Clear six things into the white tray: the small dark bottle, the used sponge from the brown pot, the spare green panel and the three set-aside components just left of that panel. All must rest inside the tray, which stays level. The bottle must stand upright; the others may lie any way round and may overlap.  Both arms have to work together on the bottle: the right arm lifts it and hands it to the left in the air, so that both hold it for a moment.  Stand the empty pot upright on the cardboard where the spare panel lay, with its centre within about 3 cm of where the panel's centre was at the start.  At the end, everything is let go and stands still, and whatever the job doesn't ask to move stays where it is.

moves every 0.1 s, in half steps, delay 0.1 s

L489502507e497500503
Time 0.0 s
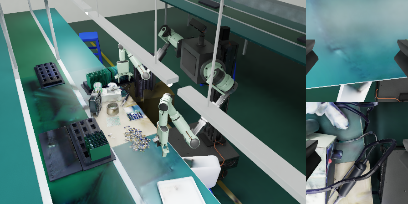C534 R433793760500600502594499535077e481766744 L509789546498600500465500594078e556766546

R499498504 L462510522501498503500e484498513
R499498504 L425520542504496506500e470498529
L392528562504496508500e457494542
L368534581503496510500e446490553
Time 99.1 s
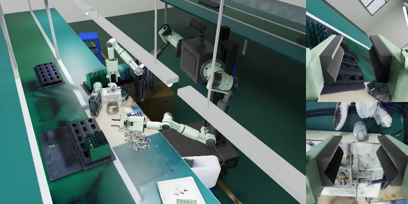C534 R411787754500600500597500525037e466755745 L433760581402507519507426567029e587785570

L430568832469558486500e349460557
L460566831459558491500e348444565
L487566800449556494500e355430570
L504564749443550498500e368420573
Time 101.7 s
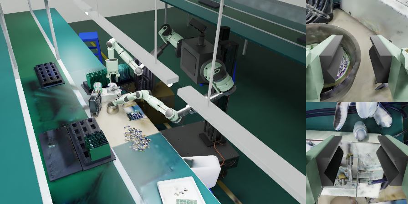C534 R411787754500600500597500525037e466755745 L420799698440555558560484578029e526753594

L500506500e489488490
L500504500e488486485
L499502497
L500504500
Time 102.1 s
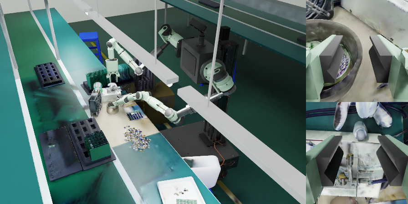C534 R411787754500600500597500525037e466755745 L420800698440555558560484578029e525752593

L500506500
L500504500
L500504500e491488490
L500504500e489486490
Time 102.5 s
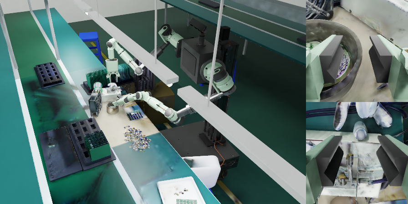C534 R411787754500600500597500525037e466755745 L421801699440555558560484578029e524751592

L498504499
L500502500
L500500500500500500470
L500500500500500500470
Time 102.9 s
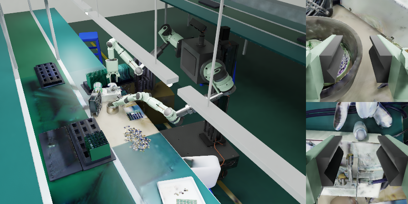C534 R411787754500600500597500525037e466755745 L420801698440555558560484578024e523750592

L500500500500500500482
L500502500499500502494
L500500500499500502494
L500500500500500500494e494492493
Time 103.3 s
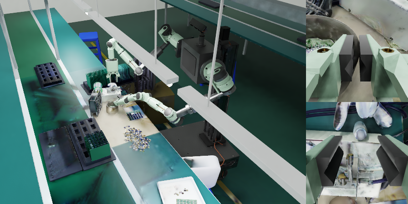C534 R411787754500600500597500525037e466755745 L420801699440555558560484578006e523750592

Le494492493
hold
hold
hold
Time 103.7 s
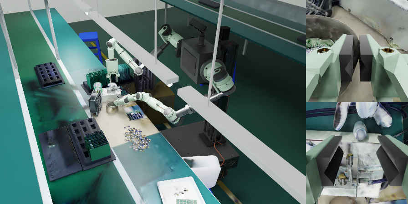C534 R411787754500600500597500525037e466755745 L420801699440555558560484578006e523749591

L500488500
L500476500
L498480499
L500480500
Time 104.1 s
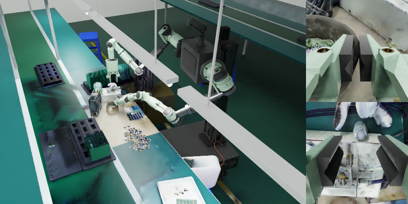C534 R411787754500600500597500525037e466755745 L421800698440555557560484578006e522749591

L500474500
L500470500e482474485
L498470499e480472484
L496476499
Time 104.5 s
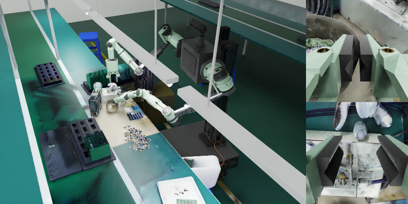C534 R411787754500600500597500525037e466755745 L421794698440555558560484578006e520745588

L500488500
hold
hold
hold
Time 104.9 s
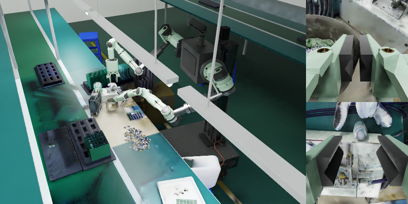C534 R411787754500600500597500525037e466755745 L421792698440555558560484578006e519744588

L503502497e501504496
L512502492e512518490
L524504481500498500494e526536482
L532504465501494503494e540550472
L534498444500490504494e554562464
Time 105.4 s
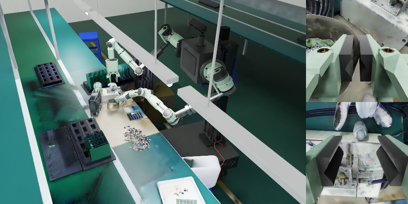C534 R411787754500600500597500525037e466755745 L423791697439555557560484578006e521747586

L531490417500484506494e568572461
L523480387499476508494e582576458
L517472351498470510494e595576456
L518466313498462512494e608574457
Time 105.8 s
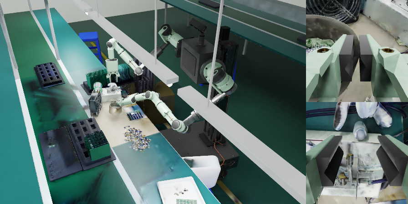C534 R411787754500600500597500525037e466755745 L429788679430551549551487585006e535762578

L525462279498452512494e618568458
L538460249495446513494e621558462
L553462230492444510494e622546464
L575464229491442507494e617536471
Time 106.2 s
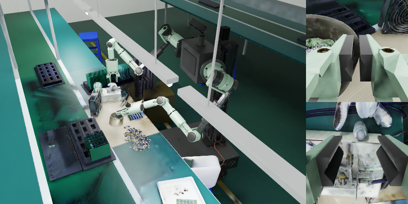C534 R411787754500600500597500525037e466755745 L436777624411544515514494599006e563777568

L591462244491444507494e610526475
L600466270492450505494e598518479
L597468312492458504494e580510485
L580476365495468502494e559506490
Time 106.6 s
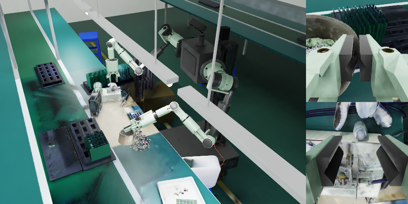C534 R411787754500600500597500525037e466755745 L455769571411539476474500597006e584782563

L549486424497482503494e534502494
L518496475497494501494e513500499
L503498497
hold
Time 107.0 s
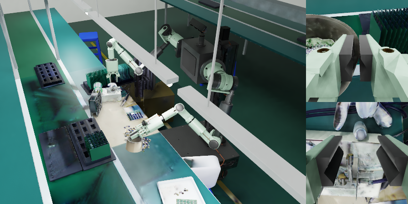C534 R411787754500600500597500525037e466755745 L464767557414537465463502593006e592783562

hold
hold
L513518477495494496494e513498494
L552566411483482483494e552494475
L609614332465468468494e600482448
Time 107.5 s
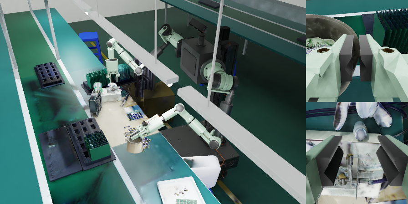C534 R411787754500600500597500525037e466755745 L466769552417538460460507591006e596782560

L668630277447460459494e639464430
L716610258433462452494e661440423
L738566268426470447494e661418423
L728520299427478449494e644402428
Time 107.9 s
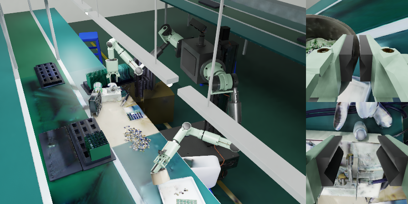C534 R411787754500600500597500525037e466755745 L504794505445535424448556564006e623773546

L693486343433488456494e617400439
L640470392447498463494e587414455
L580476440470502478494e550444474
L529490479490500492494e517478489
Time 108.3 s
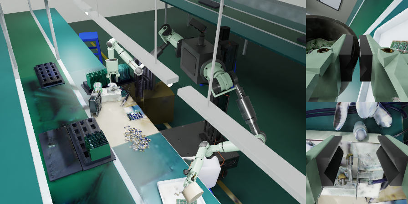C534 R411787754500600500597500525037e466755745 L541792475459512410466590528006e646755535

L505498498
hold
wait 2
L500512500493502489494
L500524500489504477494
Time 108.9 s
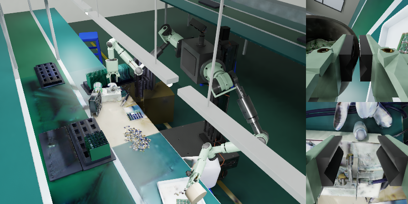C534 R411787754500600500597500525037e466755745 L543791473459511410468591526006e648753533

L498524499491502478494
L498522499491502479494
L500526500489502477494
L500522500491502479494
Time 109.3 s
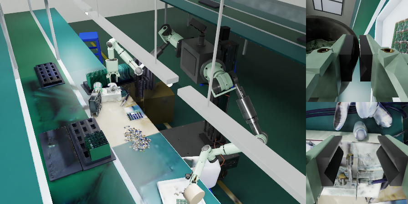C534 R411787754500600500597500525037e466755745 L543796473459511410485597519006e645753533

L498510499478506451494
L500502500462510420494
L500498500467508432494
L500500500478506451494
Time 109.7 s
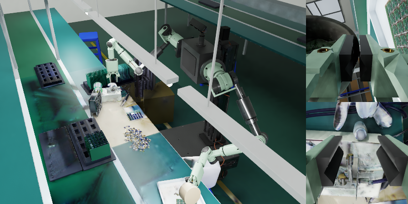C534 R411787754500600500597500525037e466755745 L543799473459511410531595497006e642752529

L500500500479506454494
L498498499479506454494
L498498499479504454494
L501500498479504454494
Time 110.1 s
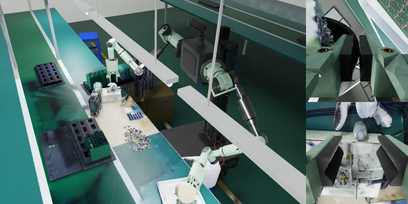C534 R411787754500600500597500525037e466755745 L543799473459511410564574480006e639750525

L500500500479506454494
L500498500479506454494
L498498499479506454494
L498500499479506454494
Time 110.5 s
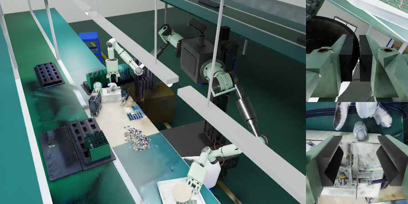C534 R411787754500600500597500525037e466755745 L543799473458511410583546467006e637748522

L500500500479506454494
L500500500479504454494
L500500500481504459494
L500502500485504465494
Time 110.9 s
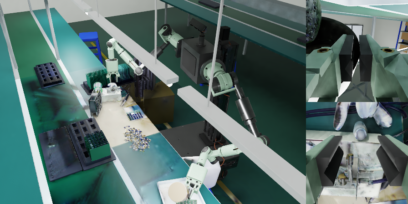C534 R411787754500600500597500525037e466755745 L543798473459510410591503459006e633746519

L501500498484504468494
L500498500484504468494
L500492500487504467494
L500484500487504467494
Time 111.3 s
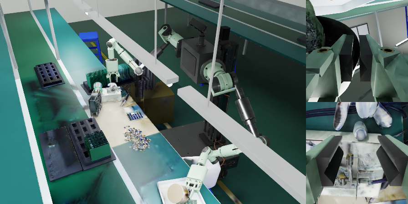C534 R411787754500600500597500525037e466755745 L543798473459511410586473457006e631744516

L500480500484504468494
L501482498484504468494
L501484498486502469494
L498484499488502474494
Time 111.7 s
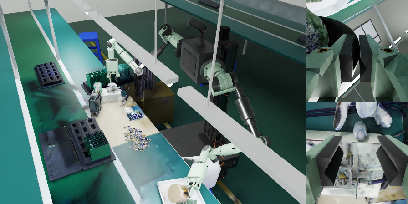C534 R411787754500600500597500525037e466755745 L543794473458511410574447459006e629741513

L498486499494502487494
L500490500
L502486501
L502480501
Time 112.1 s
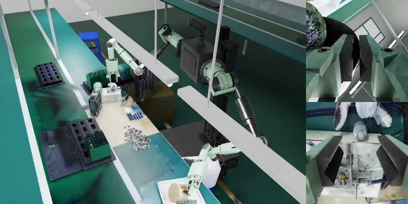C534 R411787754500600500597500525037e466755745 L542792473458511410569439461006e628739512

L500476500
L501474498
L501472498
L500476500
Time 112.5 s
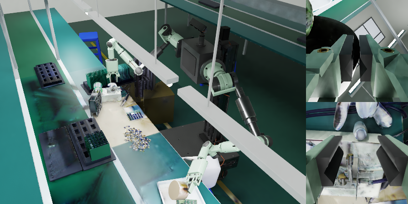C534 R411787754500600500597500525037e466755745 L542786473458511410569439461006e629736510

L500488500
hold
hold
hold
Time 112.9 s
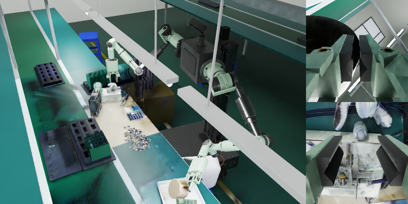C534 R411787754500600500597500525037e466755745 L542784473458511410569439461006e629734509

L502492501501500503494
L500484500
L501478498504498508494
L501474498506498513494
L500474500506498513494
